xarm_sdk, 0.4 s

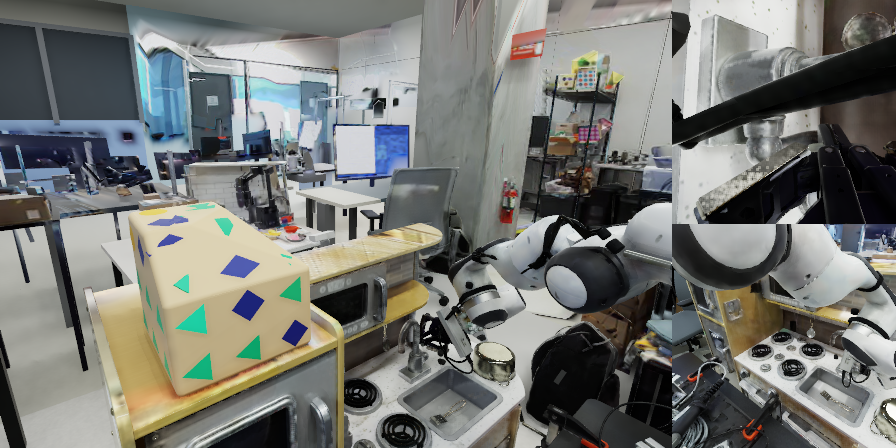R 793 -195 74, 67 39 -63, 66 6 74, 0. Camera 124 598 737, 78 -57 -27, -59 -81 0
arm.set_servo_cartesian([792.7, -195.3, 73.8, 130.3, -12.4, 109.6])
arm.set_gripper_position(2)

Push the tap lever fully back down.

arm.set_servo_cartesian([794.0, -205.7, 71.0, 131.0, -11.4, 108.8])
arm.set_gripper_position(0)
